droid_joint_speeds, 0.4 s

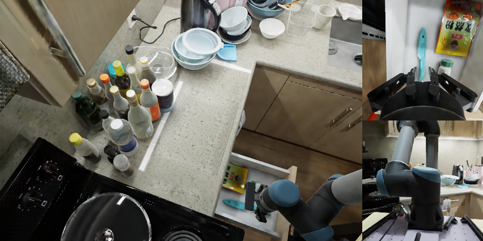R joints -182 -46 135 -179 -90 -40, 404 121 -72, 0 -1 -100, 62 -79 1, 36. Camera 495 427 901, 36 -29 -88, -64 -76 -1

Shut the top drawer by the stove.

[-0.05, -0.10, 0.04, 0.03, 0.03, 0.07, 1.00]
